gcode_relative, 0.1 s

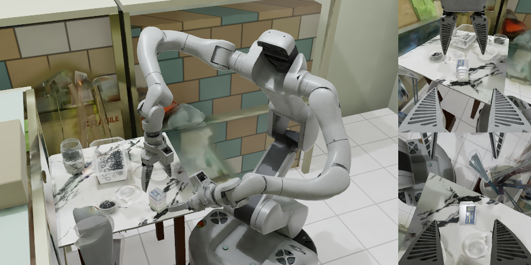R 423 -244 137, -1 0 -100, 100 -9 -1, 119. L 434 -97 129, -8 -76 -64, -100 10 0, 119. Base. Camera 1315 727 1276, -63 -53 -56, -64 77 0

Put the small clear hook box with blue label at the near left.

T1 G91 G1 X4.9 Y0.1 Z-5.3 A0.1 B-0.7 C0.2 S119.0
